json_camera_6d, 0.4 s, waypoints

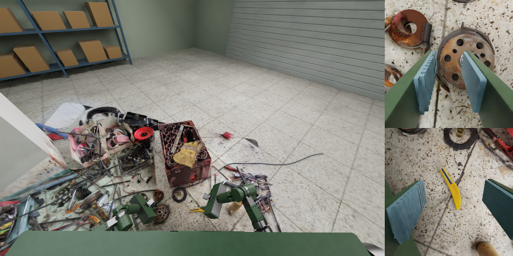R 71 423 741, -39 54 75, 42 -62 67, 60. L -238 496 816, 31 46 83, 71 47 -52, 26. Base. Camera 1007, 1 -73 -68
{"right": {"position": [0.071, 0.423, 0.741], "rotation": [-0.818, -0.575, -0.015, 0.420, -0.616, 0.666], "gripper": 0.060}, "left": {"position": [-0.238, 0.496, 0.816], "rotation": [0.634, -0.752, 0.181, 0.710, 0.474, -0.521], "gripper": 0.026}, "base": [0.000, 0.000, 0.000]}

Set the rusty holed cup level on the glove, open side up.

{"right": {"position": [0.071, 0.423, 0.741], "rotation": [-0.817, -0.576, -0.015, 0.421, -0.615, 0.666], "gripper": 0.060}, "left": {"position": [-0.330, 0.464, 0.862], "rotation": [0.138, -0.885, 0.444, 0.989, 0.096, -0.115], "gripper": 0.026}, "base": [0.000, 0.000, 0.000]}
